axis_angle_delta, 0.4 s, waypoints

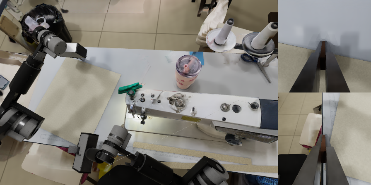R 277 249 21, 1 73 -69, 100 -1 0, 0. L 732 334 15, 20 -4 -98, -2 -100 4, 0. Camera 328 -140 781, 30 17 -94, 14 -98 -13

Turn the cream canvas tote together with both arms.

right position: 0.0 0.0 -0.3; rotation: -0.57 -0.82 -0.08 0.1
left position: 0.0 0.0 0.0; rotation: 0.48 0.47 0.74 0.1
